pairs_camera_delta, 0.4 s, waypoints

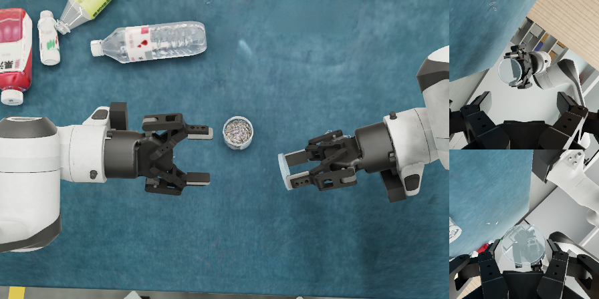R 114 33 873, -94 27 20, -5 49 -87, 57. L -27 12 837, 100 3 6, 6 -77 -63, 85. Camera 1013, 0 -27 -96

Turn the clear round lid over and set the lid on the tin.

R: position x=-34 y=-30 z=-25 rotation rx=-1.4 ry=-14.0 rz=+7.8 grip=-40 | L: position x=+32 y=-3 z=+8 rotation rx=-10.2 ry=+2.3 rz=-10.5
